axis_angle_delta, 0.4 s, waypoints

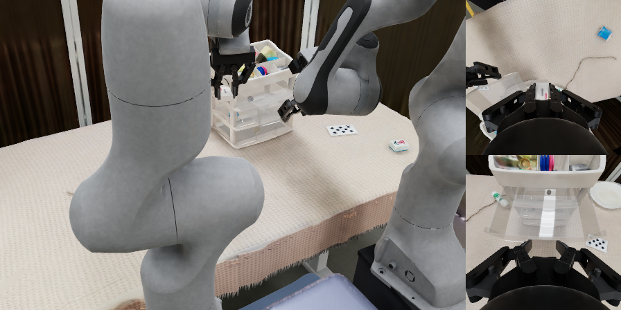R 429 -213 143, 56 8 -82, 14 -99 -1, 57. L 452 -25 240, 19 -4 -98, 23 97 0, 28. Camera -454 363 734, 75 -34 -57, -41 -91 0

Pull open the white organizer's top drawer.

right position: 0.2 0.1 -0.1; rotation: -0.66 -0.44 0.61 0.9; gripper: 4.2
left gripper: 0.0
